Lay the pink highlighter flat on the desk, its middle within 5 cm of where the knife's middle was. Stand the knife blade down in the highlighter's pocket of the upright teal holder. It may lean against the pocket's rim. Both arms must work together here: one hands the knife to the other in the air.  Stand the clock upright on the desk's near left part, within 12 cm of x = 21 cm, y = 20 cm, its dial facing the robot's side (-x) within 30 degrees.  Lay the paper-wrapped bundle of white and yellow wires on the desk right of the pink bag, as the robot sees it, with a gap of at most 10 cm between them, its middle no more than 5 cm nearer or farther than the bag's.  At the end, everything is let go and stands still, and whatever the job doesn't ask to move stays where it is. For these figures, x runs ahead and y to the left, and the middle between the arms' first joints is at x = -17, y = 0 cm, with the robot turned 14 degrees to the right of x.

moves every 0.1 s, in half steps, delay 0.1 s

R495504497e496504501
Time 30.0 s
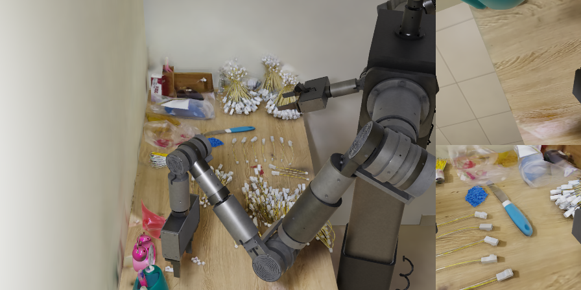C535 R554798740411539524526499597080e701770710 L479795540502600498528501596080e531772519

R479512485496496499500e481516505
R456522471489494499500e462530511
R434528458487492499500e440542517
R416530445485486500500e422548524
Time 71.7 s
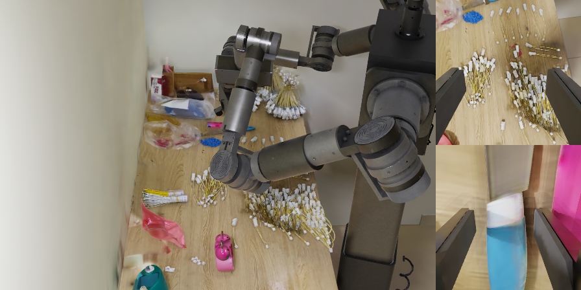C535 R509836754500600501478499598034e588762750 L519735652507582557599500488047e506730554

R500510494
R500506500
R500504500500500500476
R500502500500500500476
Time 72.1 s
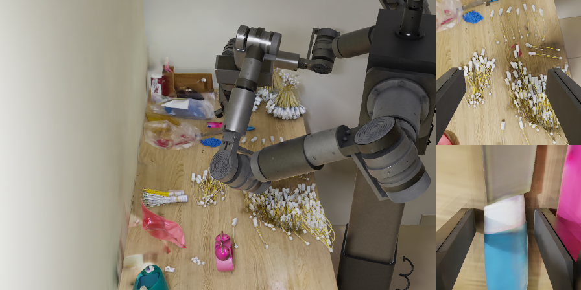C535 R509838753500600500479500598023e588763749 L519735652507582557599500488047e506730554

R500500500500500500488
R500500500500500500488
R500500500500500500488
R511496503
R523492506
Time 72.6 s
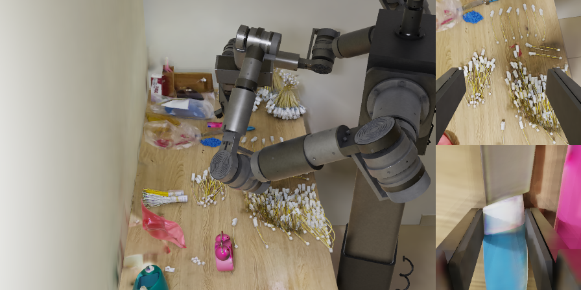C535 R509838753500600500478500598023e588763749 L519735652507582557599500488047e506730554

R517496508
R519500507
R524498506
R527500509
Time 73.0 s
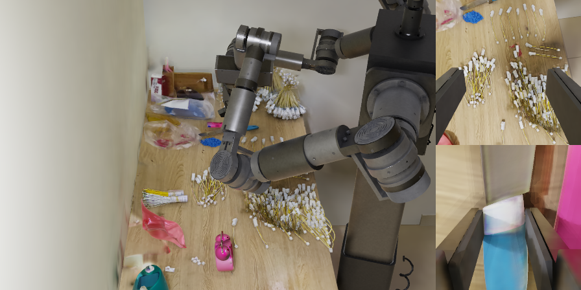C535 R514837754500600500478500598023e593765751 L519735652507582557599500488047e506730554

R523500508
R521490507
R521480507
R516456506
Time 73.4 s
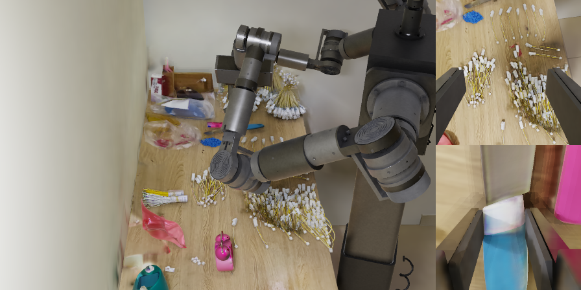C535 R518835754500600500478500598023e596766753 L519735652507582557599500488047e506730554

R512436505
R502460506
R497488505
hold
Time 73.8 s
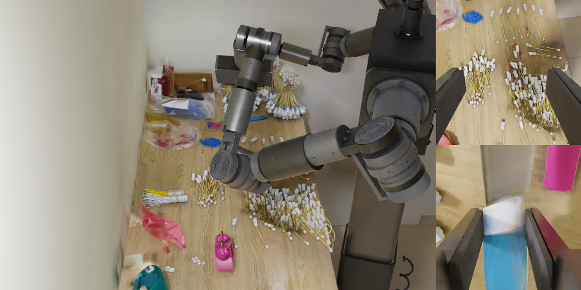C535 R520827755500600500478500598023e598765755 L519735652507582557599500488047e506730554

hold
R500500500e500500500
R498498494498504501490e499500498
R494496487496508501490e499500498
R492494479495512504490e497502497
R490490472495514504490e498502494
